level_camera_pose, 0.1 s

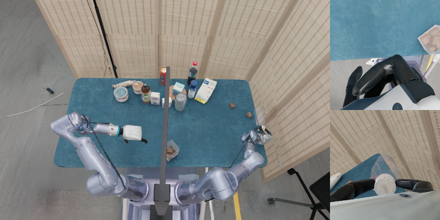R 677 1218 564, 18 12 98, 84 49 -22, 31, tips -10 97 113, -24 125 139, -27 79 86, -39 82 70, -56 79 65. L -146 1102 414, 3 97 -25, 100 -5 -5, 95, tips 14 75 133, 26 159 138, 30 80 88, 41 82 68, 57 79 64. Camera 1289, 2 87 50, 100 -2 0
R669805391518512598584549478031t500500500i500500500m500500500r500500500l500500500 L464776354503597475600495495095t500500500i500500500m500500500r500500500l500500500

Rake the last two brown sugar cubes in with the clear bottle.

R668806391519512597584549477000 L464776354503597475600495495101t500501500
